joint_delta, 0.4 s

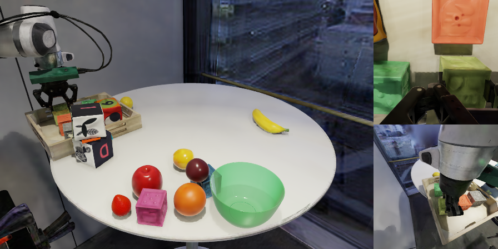R joints 27 24 18 -117 -11 141 -21, 428 415 44, -1 1 -100, -96 29 1, 48. Camera 185 -490 448, 60 64 -48, 72 -69 0

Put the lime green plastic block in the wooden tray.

R500498500497500501500466
